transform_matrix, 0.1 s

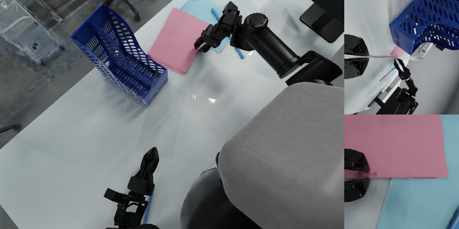R 582 -222 15, 28 22 -94, -72 -60 -35, 13. L 213 163 103, 73 -67 -14, -49 -65 58, 1. Camera 158 112 860, 20 -9 -98, -41 -91 0
right matrix: 0.634 -0.722 0.278 0.582 -0.774 -0.596 0.216 -0.222 0.010 -0.352 -0.936 0.015; gripper: 0.013
left matrix: 0.481 -0.492 0.726 0.213 0.350 -0.651 -0.674 0.163 0.804 0.578 -0.141 0.103; gripper: 0.001

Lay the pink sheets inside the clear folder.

right matrix: 0.632 -0.725 0.274 0.579 -0.775 -0.594 0.215 -0.222 0.006 -0.348 -0.937 0.011; gripper: 0.009
left matrix: 0.482 -0.492 0.725 0.213 0.350 -0.651 -0.674 0.163 0.803 0.578 -0.141 0.103; gripper: 0.000
